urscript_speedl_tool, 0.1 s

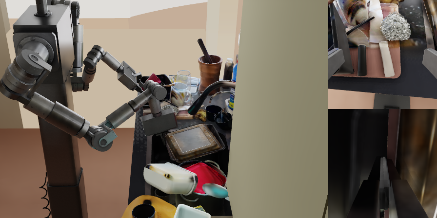R 3 1128 1682, 20 98 4, 96 -21 19, 0. L -99 980 1926, 69 72 6, 9 0 -100, 80. Camera 1131, 0 49 87, 100 0 0

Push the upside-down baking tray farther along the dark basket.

speedl(in_tool([0.000, -0.022, 0.001, 0.00, 0.00, 0.00]), a=5) # right
rq_move(255) # right
speedl(in_tool([0.000, 0.000, 0.000, 0.00, 0.00, 0.00]), a=5) # left
rq_move(0) # left
